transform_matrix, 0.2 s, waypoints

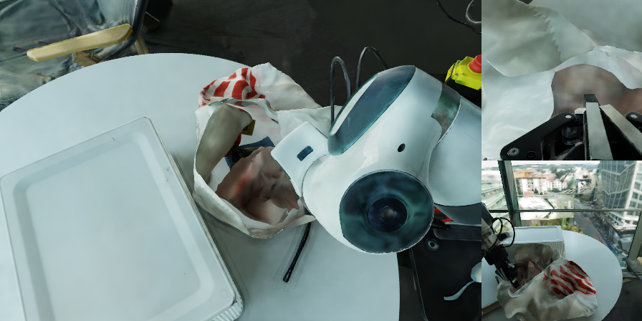R 415 91 93, 1 -50 -87, -1 87 -50, 0. Camera 518 345 621, 4 -46 -89, -100 -9 0
matrix: -1.000 -0.009 0.007 0.415 -0.011 0.866 -0.500 0.091 -0.002 -0.500 -0.866 0.093; gripper: 0.000

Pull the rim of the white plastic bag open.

matrix: -1.000 -0.011 0.004 0.416 -0.011 0.865 -0.502 0.050 0.002 -0.502 -0.865 0.099
